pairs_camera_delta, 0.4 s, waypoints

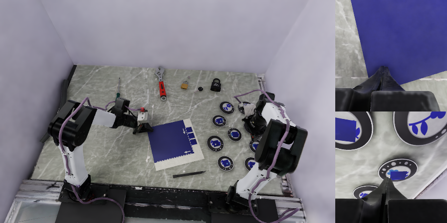R 400 126 948, 4 45 89, 95 -29 10, 0. L -82 90 1005, 91 25 32, -4 85 -53, 0. Camera 920, 1 -53 -85

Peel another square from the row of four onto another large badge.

R: position x=-116 y=-50 z=+1 rotation rx=+5.7 ry=-0.8 rz=+3.3 grip=+41 | L: position x=-12 y=+16 z=+15 rotation rx=-3.1 ry=-5.3 rz=+0.5
